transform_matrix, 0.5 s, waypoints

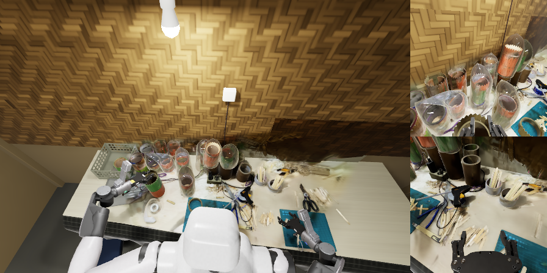R 253 -419 173, 74 33 -59, 38 -92 -4, 70. L 418 380 303, 71 -54 -45, -57 -82 7, 26. Camera -62 32 1240, 64 3 -77, 5 -100 0
right matrix: 0.556 0.379 0.740 0.253 0.196 -0.924 0.327 -0.419 0.808 -0.037 -0.588 0.173; gripper: 0.070
left matrix: 0.403 -0.572 0.714 0.418 -0.206 -0.817 -0.538 0.380 0.892 0.069 -0.447 0.303; gripper: 0.026

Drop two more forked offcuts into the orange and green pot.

left matrix: 0.311 -0.770 0.557 0.405 -0.518 -0.629 -0.580 0.324 0.797 -0.108 -0.595 0.312
